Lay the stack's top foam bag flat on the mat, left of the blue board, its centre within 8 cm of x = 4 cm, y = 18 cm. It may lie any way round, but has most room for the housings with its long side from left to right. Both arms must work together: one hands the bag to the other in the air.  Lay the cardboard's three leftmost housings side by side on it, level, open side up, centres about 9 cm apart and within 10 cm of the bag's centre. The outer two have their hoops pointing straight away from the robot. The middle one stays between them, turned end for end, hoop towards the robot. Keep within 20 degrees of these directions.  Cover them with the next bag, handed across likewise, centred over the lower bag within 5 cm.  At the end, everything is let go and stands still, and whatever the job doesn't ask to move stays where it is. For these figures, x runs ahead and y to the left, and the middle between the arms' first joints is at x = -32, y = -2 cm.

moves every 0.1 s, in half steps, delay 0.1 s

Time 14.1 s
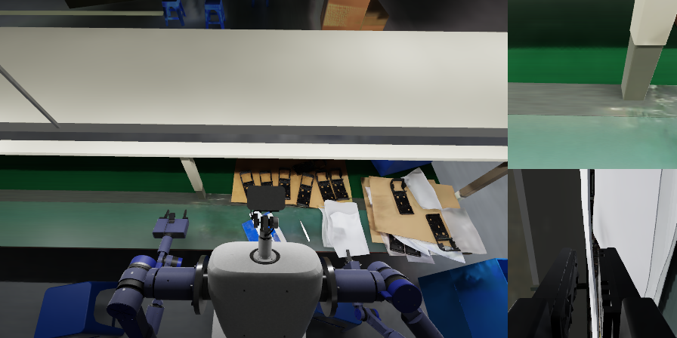C559 R624833325503505600499600495009e657763208 L402800368501538593600501498083e402783213

R500484500
R500474500504500498492
R501484498e494494491
R501484498503500500492
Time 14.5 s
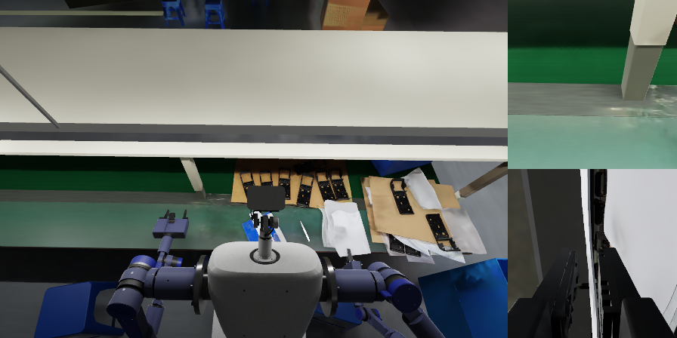C559 R625830325503503600500600497009e658761208 L402800368501538593600501498083e402783213

R498476499504500501492
R498486499
hold
hold
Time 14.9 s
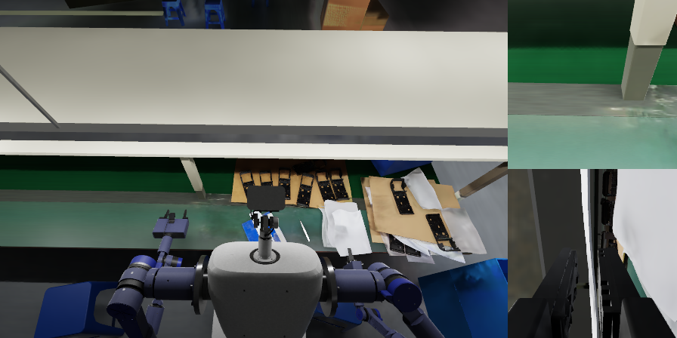C559 R624827324503502600499600498009e658762208 L402800368501538593600501498083e402783213

hold
R432488528501484506492e506516519
R284454572505448518492e514550564
R197412574510424521492e521570600
R267416538511440512492e517552585
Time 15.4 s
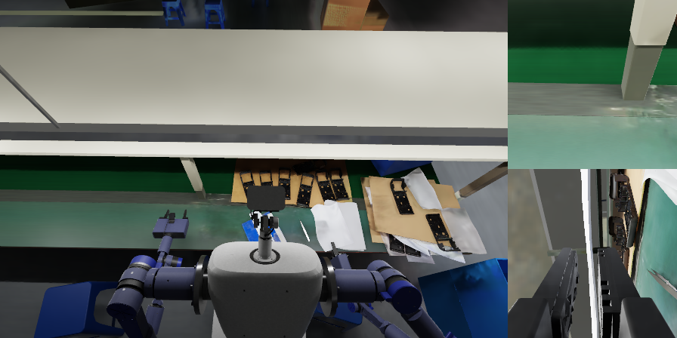C559 R585818335469498595489599499009e659767215 L402800368501538593600501498083e402783213

R409460512506476502492e508522537
R485492504
hold
hold
